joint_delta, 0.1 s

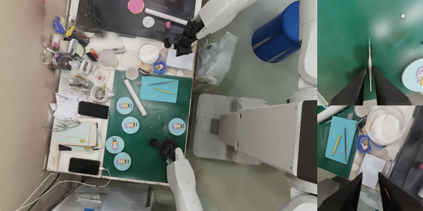R joints -55 -86 90 118 -98 -36 -18, 422 -367 111, 30 22 -93, 26 -96 -14, 40. L joints 57 51 -98 -111 118 31 -59, 429 139 18, 19 -1 -98, -33 -94 -5, 20. Camera 483 -13 1214, 0 -6 -100, -99 -11 0

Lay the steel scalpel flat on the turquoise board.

R500500500500500500500501 L494498500502494499497501
